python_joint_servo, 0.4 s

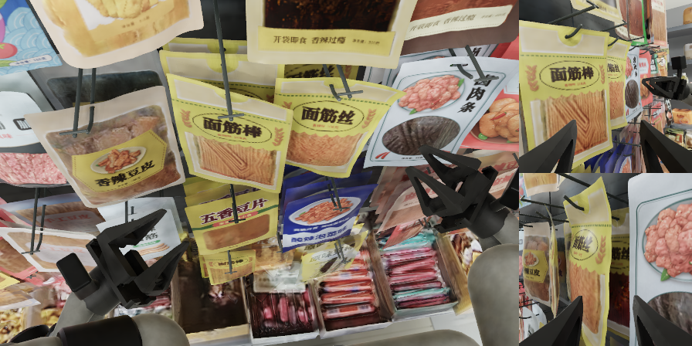R joints 15 114 -36 -139 32 -79 12, 294 -195 1143, 67 66 34, 70 -71 1, 40. L joints 21 117 -30 -137 35 -84 -5, 254 162 1138, 41 -84 35, -88 -47 -8, 51. Camera 19 85 1689, 48 -9 -87, -18 -98 0
right.servo_j([0.258, 1.983, -0.620, -2.427, 0.559, -1.372, 0.215])
right.gripper.move(0.040)
left.servo_j([0.371, 2.036, -0.529, -2.396, 0.612, -1.472, -0.087])
left.gripper.move(0.051)

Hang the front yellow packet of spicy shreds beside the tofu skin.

right.servo_j([0.210, 1.779, -0.546, -2.482, 0.668, -1.103, 0.109])
right.gripper.move(0.036)
